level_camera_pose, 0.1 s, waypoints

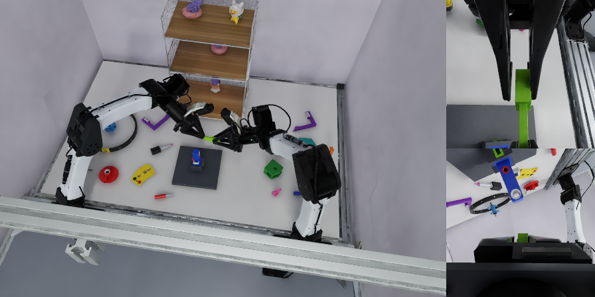R -16 1018 686, -96 29 5, -17 -38 -91, 17. L -69 1007 698, 69 61 -39, -18 -38 -91, 6. Camera 1202, 1 84 54, 100 -1 0
R496755421404529505483462409017 L483752424569561461482462409006

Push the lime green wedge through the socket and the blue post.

R496754421404528506483462409000 L483752424570561462483462409000
